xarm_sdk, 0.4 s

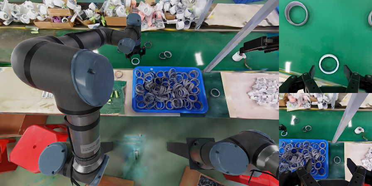R 373 -405 407, 44 0 -90, 2 -100 1, 88. L 623 40 30, 1 1 -100, 26 -97 0, 75. Camera 67 8 756, 37 0 -93, 0 -100 0
right.set_servo_cartesian([373.2, -404.8, 407.1, 179.4, -25.9, 1.5])
right.set_gripper_position(850)
left.set_servo_cartesian([623.1, 40.3, 30.5, -179.7, -0.4, 15.1])
left.set_gripper_position(732)

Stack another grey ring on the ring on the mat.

left.set_servo_cartesian([623.4, 40.2, 8.0, -179.7, -0.5, 15.1])
left.set_gripper_position(735)
